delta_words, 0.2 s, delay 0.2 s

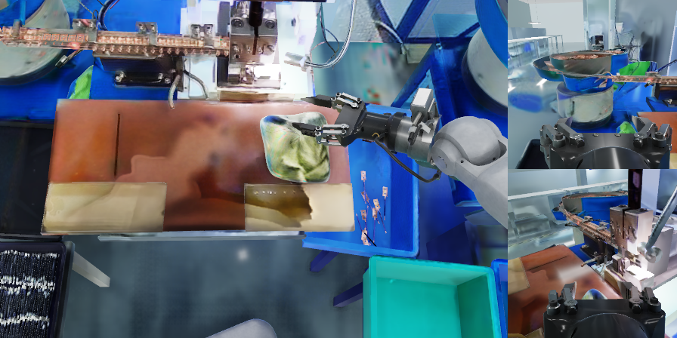R 138 728 431, -84 37 39, 45 8 89, 61. L -486 707 225, -6 26 96, 100 1 6, 88. Camera 866, 6 92 39, 100 -7 0

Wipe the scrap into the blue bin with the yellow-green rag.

done
